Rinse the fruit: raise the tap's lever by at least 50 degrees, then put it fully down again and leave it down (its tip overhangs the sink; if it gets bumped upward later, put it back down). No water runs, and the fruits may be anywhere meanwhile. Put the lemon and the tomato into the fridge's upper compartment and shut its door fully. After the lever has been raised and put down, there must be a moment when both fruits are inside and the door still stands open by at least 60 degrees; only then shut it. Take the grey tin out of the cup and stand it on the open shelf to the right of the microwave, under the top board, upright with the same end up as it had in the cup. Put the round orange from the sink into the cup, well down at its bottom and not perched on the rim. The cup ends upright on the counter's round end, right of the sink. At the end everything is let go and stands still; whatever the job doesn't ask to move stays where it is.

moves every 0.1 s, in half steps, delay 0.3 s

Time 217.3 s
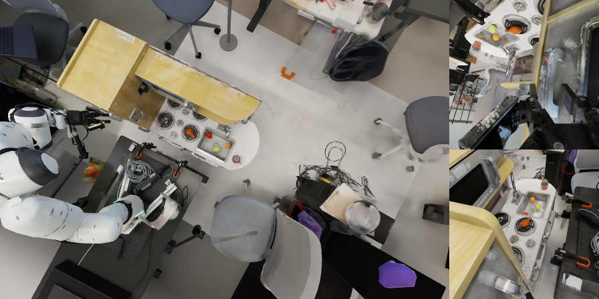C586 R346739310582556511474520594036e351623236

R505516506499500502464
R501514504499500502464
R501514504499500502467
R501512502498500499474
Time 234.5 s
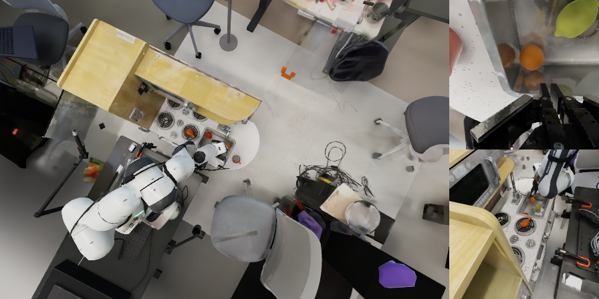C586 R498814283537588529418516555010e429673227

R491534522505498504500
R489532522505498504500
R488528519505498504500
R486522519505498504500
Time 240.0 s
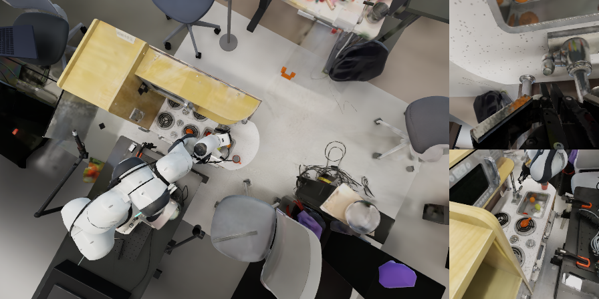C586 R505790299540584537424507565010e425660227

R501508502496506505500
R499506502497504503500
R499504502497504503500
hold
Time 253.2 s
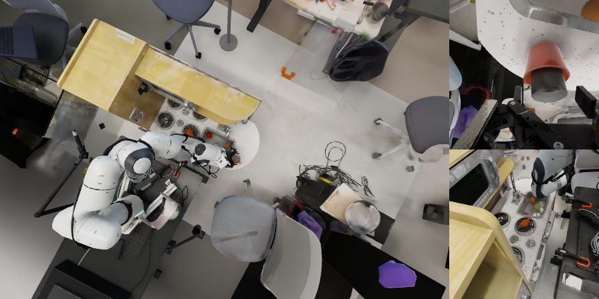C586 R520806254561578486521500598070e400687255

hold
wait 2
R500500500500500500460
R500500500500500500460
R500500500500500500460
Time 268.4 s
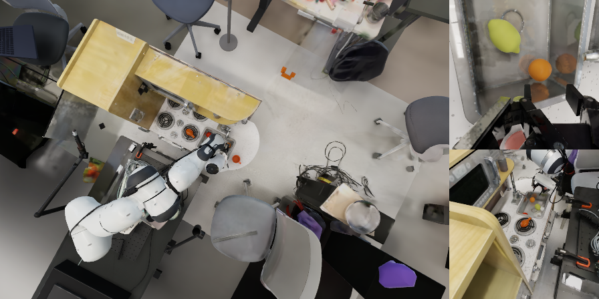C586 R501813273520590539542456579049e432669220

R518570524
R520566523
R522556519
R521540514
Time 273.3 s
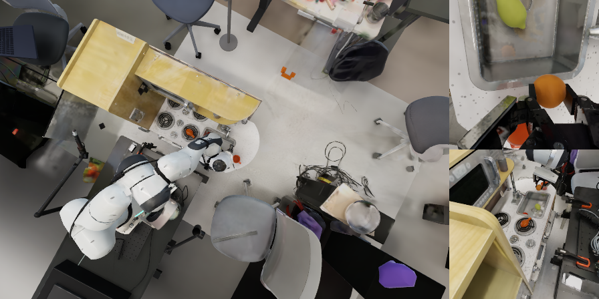C586 R510804265516596524542471586038e424663230

R519480477489504503490
R522492490491504502490
R527500493493502502490
R530502498494502500490
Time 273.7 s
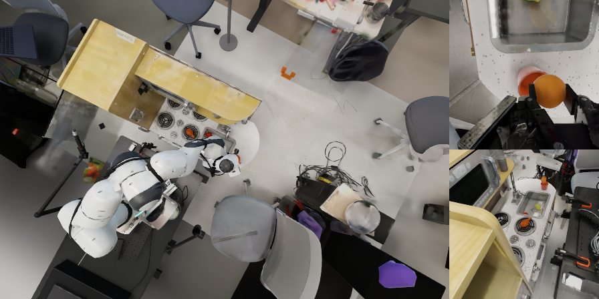C586 R515798256513598515544481588038e421659233

R525504505
R519502512
R514500515
R514500517
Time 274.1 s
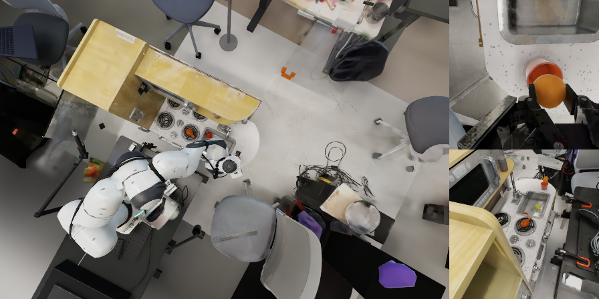C586 R517801252512599511544484588038e422662233

R514498515
R514498515
R514492515
R514486515
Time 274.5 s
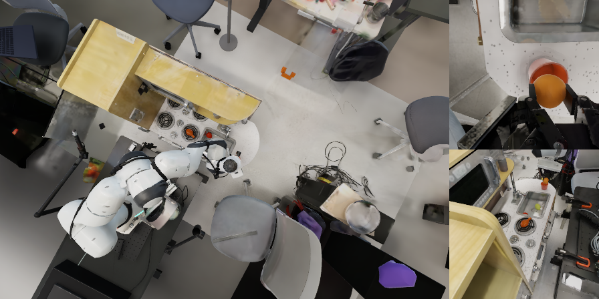C586 R517805252512599510544485589038e422665234

R516480517
R514478517
R511480514
R504484507
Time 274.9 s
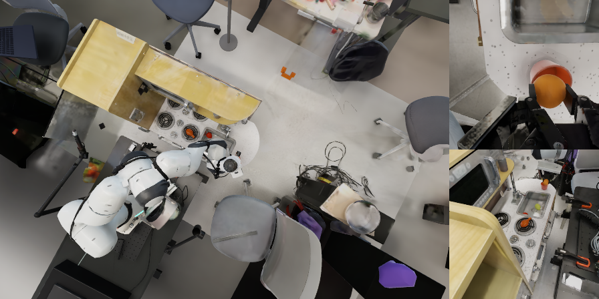C586 R518806252512599510544486589038e423667234

R499490504
R496492501
R494494500
R494494500
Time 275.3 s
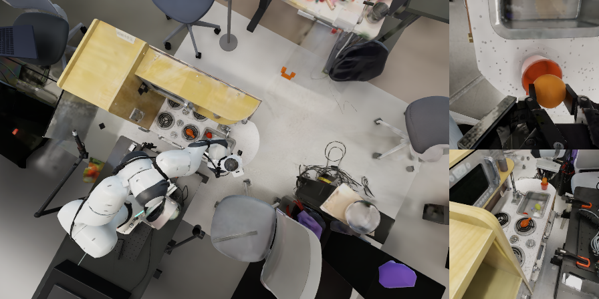C586 R520804254514598511545484588038e423667234

R494496500
R494496498
R494498498
R495500496
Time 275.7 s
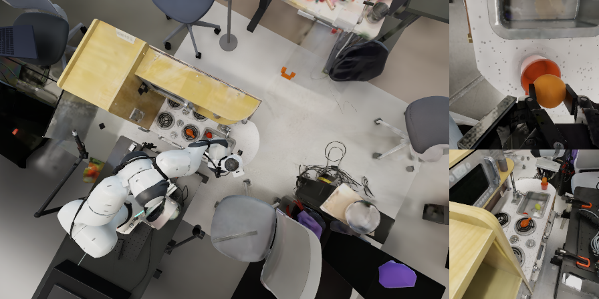C586 R520804254513598511545484588038e423667234

R495500496
R494500498
hold
hold
hold
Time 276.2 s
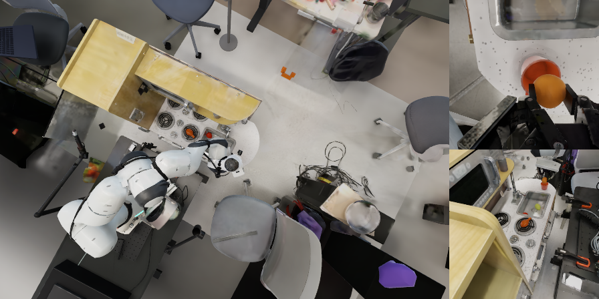C586 R519804254513599511545484588038e423666234

hold
hold
hold
R502510501
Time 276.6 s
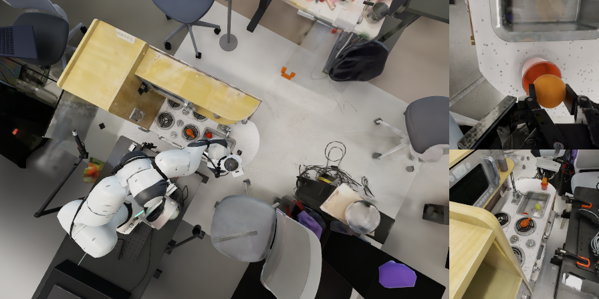C586 R519804254512599511545485588038e422666234

R500518500
R499526502
R501534502
R503532505
R504528507
R508522509501500496514
R512518510501500496514
R512516510501500496514
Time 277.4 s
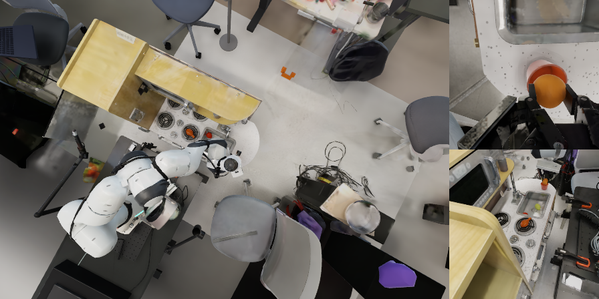C586 R517806253511599510545486588038e422667234

R512516510501500496508
R512514510
R510512507
R509508505
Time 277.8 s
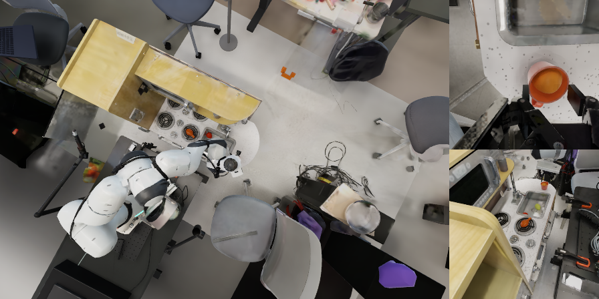C586 R517806253512599510545486588052e423667234

R508504502
R504500499
hold
hold
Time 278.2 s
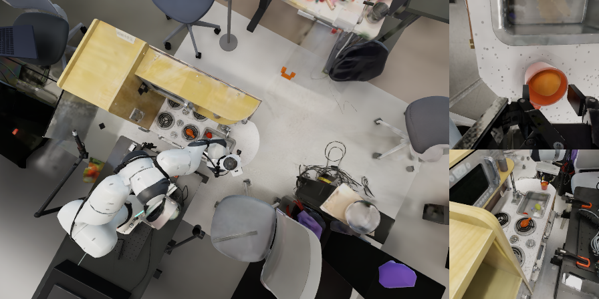C586 R518808254513599510544485588052e423669235

R498474499
R498450501
R483438508499492502500
R469430512496486505500
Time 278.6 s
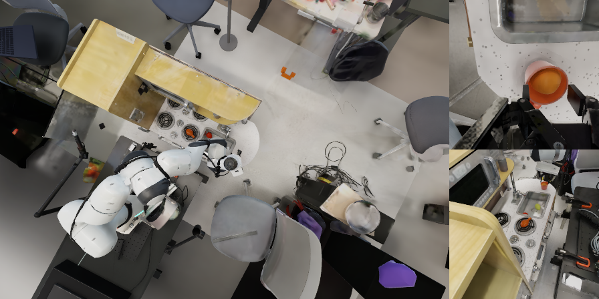C586 R519808254513599510545485588052e423669234

R441442516489472507500
R417454519484460512500
R399470524480452513500
R395478525478448512500
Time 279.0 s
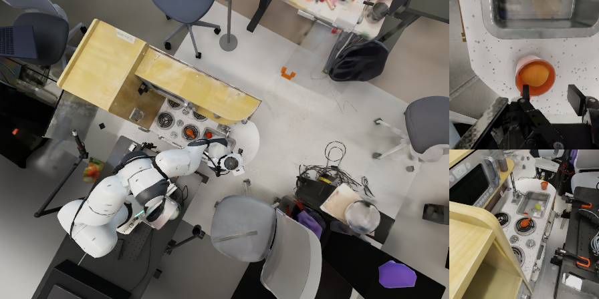C586 R520802257514598512541484590052e421666235

R395486525477446514500
R400490522477446514500
R406498522477446514505
R410502521477446514505
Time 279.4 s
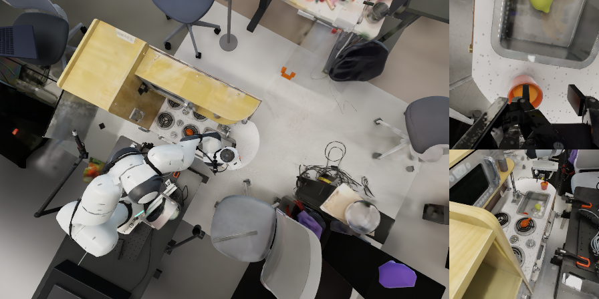C586 R509801265508599506520492598052e417662239

R414510524475446515508
R422514523475448514500
R444512513480460511500e478502518
R458518506483466509500e485512516
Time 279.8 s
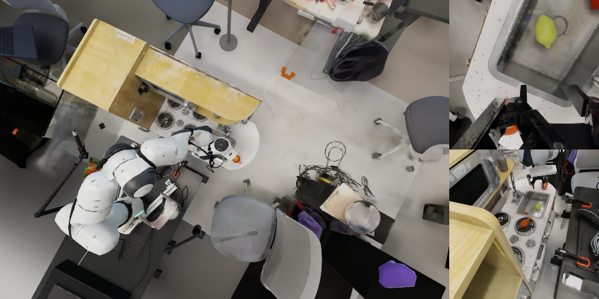C586 R496803272502600499495501600059e412662243

R470520504485470508500
R474520505487474509500
R480514504488478507500
R485514502490484505500
